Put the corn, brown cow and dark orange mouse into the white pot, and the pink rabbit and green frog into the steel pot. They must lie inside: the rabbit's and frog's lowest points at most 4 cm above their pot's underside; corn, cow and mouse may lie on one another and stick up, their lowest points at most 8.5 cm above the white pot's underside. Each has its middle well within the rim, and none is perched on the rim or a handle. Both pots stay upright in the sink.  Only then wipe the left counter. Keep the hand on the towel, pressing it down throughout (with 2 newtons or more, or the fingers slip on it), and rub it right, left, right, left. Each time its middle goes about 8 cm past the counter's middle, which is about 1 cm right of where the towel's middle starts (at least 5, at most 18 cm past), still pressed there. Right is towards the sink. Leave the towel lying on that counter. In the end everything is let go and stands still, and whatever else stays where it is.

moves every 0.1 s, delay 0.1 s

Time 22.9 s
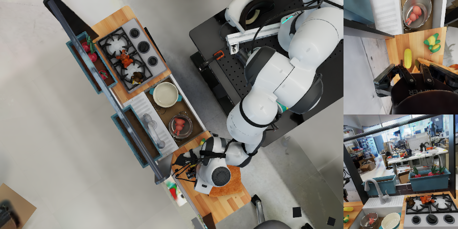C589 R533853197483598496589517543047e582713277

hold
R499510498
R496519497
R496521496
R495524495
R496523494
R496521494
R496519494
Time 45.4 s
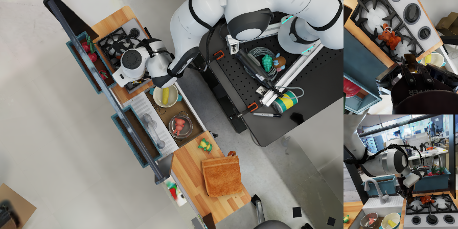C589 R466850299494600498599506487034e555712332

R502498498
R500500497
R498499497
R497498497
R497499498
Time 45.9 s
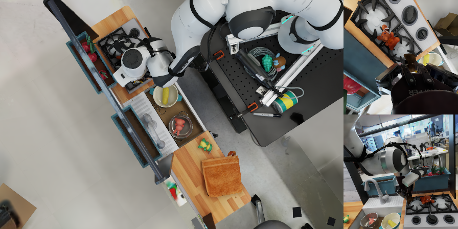C589 R467850299494600497599505487033e555711332

R498499499
R498500499
R498500499
R498500499
R498500499
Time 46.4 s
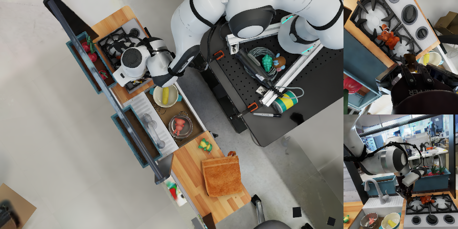C589 R467849299495600496599505486033e555711333

R498501500
hold
hold
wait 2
R509503493
R519504487
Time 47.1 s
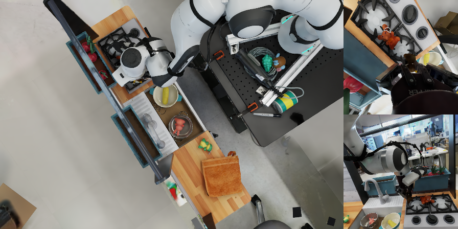C589 R466849299495600496599505486033e556710332

R531505479501499499490
R539504474
R541501474
R543500476502501501490
R544500480502502501490
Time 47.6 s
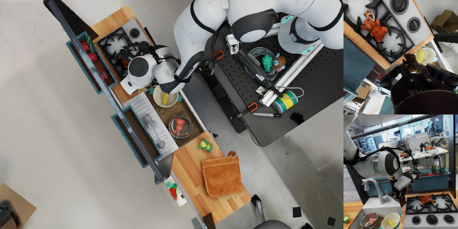C589 R478853289499600495599501488033e556709328

R542500484503502502490
R537508488503502502490
R533516490503501503490
R524525495503501503490
R515532499502501504490
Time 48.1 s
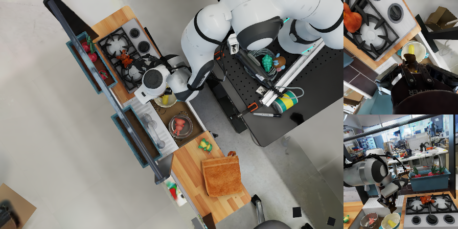C589 R492858281501600497599499488033e557708323

R507527501501501504490
R501529502501501504490
R497528502501501504490
R494527501501501504490
R493522499501501504490
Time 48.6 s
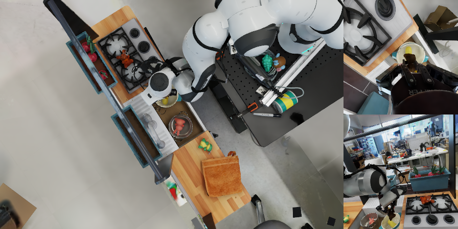C589 R495867282501600498599499487033e556713320

R493520499500500504490
R493518499500500504490
R493516499501500504490
R494515500501500504490
R494514499501500504490
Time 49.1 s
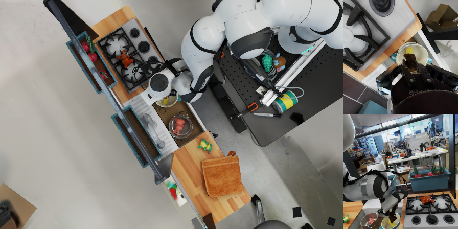C589 R495873282501600498599499487033e555718320

R494513499501500504490
R494513499501500505490
R494512500500500505490
R495509500500500504514
R495507500501500504513
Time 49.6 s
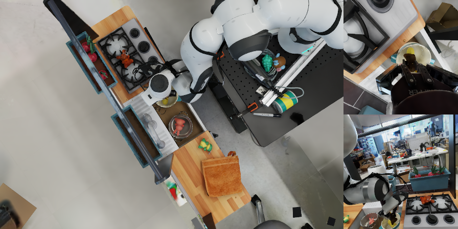C589 R495876282501600498599499487033e555720319

R495505500501500504513
R495504500501500504507
R495504500501500504500
R497503500501501503500
R498503500
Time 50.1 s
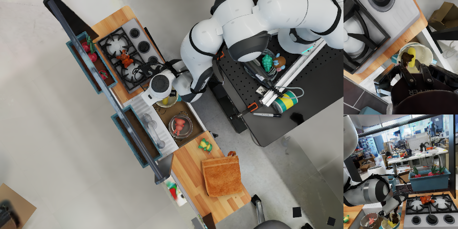C589 R494877282498600498599502487046e555721318

hold
hold
hold
hold
hold
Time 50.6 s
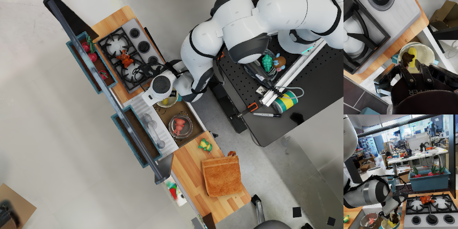C589 R493877282497600499599503487046e555720318

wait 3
R501486500
R501473500
R501450500499493501500
R504430501499487503500
R500421510499482503506
R496418520499479503506
R490436532500480502508
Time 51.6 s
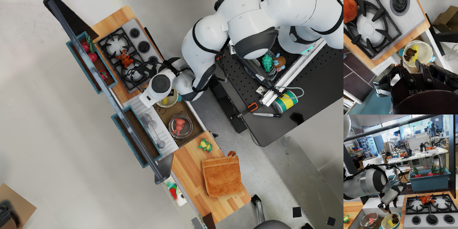C589 R487859281490599497600510500052e557711321

R487456539500482501500
R486473541500483500500
R493485528500487499500
R490491526500487499500
R485492524500486499500
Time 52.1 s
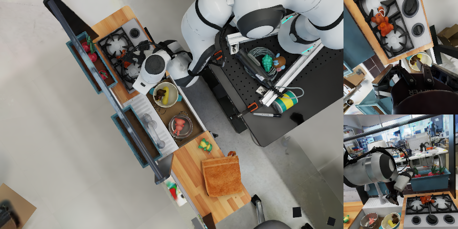C589 R479848295487599495598514516056e558702332

R477492527500485500500
R480494522500488500500
R477497524499488500506
R475499524499487500506
R470499527499486500500
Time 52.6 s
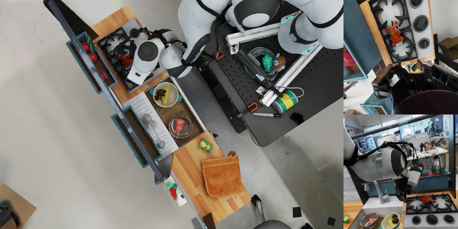C589 R470846304485599494594516530062e558704340

R476500521499489500500
R476500521499489500500
R477500519499488500500
R477499518499488500500
R479499517498489500500
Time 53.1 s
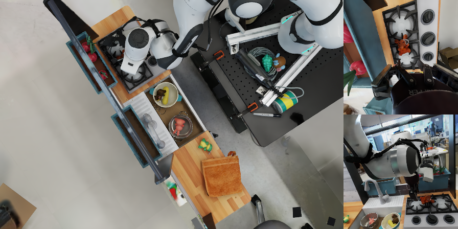C589 R461845314483598493589519542062e557709347

R482499514498491500500
R489500508498493499500
R491499506498494499500
R492499504499494499500
R493498504499494499500
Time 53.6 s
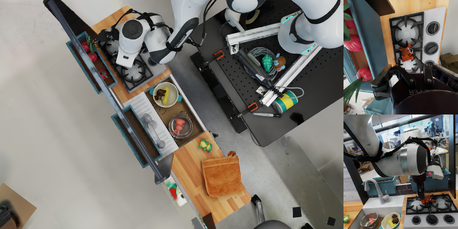C589 R455846319481598491586521547062e556712351

R493498505499495499500
R493498505499495499500
R493498506498495499500
R495498505498495498500
R497498503498496498500
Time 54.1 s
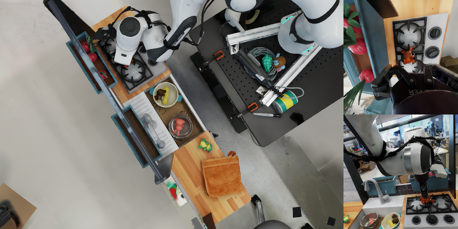C589 R453845321481598491584521550062e556714352

R499499501498496498500
R500499498499497498500
R501498498499497498500
R501498498499497498500
R500498499
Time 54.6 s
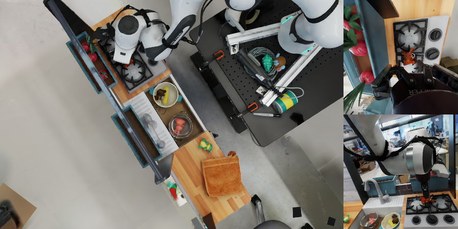C589 R452845321482598490583521552062e556715353

hold
hold
hold
hold
hold
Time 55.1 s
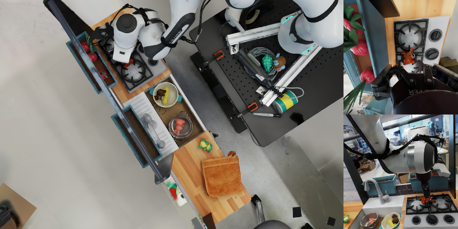C589 R452845321483598489582520553062e556716354

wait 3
R498510498
R496519497
R496521497
R495524497
R495523498
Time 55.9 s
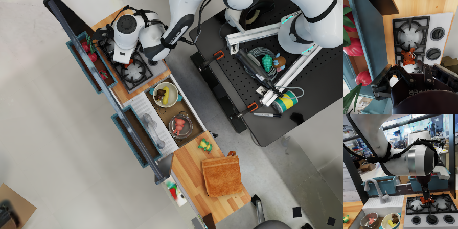C589 R452850321484598488583520552062e555719354

R494520499
R494517500
R494515501
R494510501
R494509502502500502500
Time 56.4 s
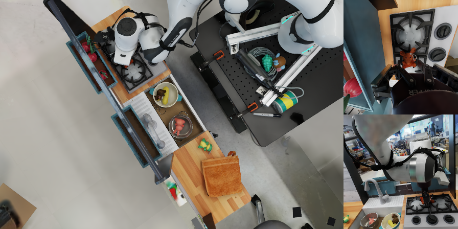C589 R452856320485598487583520552062e554725353

R494509502502500502500
R495510502502500502500
R496510502502500502500
R496508501502499502500
R495505501502499502500
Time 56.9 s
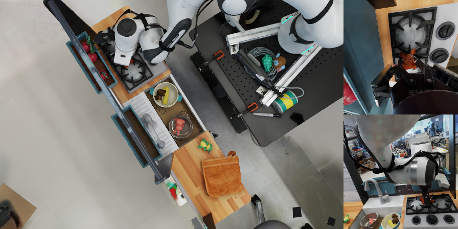C589 R452859320485598487583520551062e554727353

R495503501503499503500
R495502501503500503500
R496501501502500502500
R495501501502500502500
R496500501
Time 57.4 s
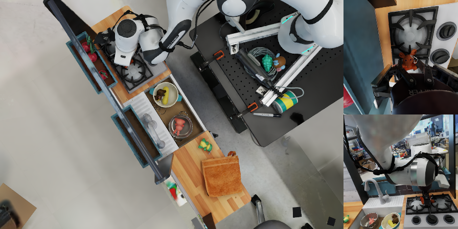C589 R452859320484598488583520552062e554728352

R497500501
hold
hold
hold
hold
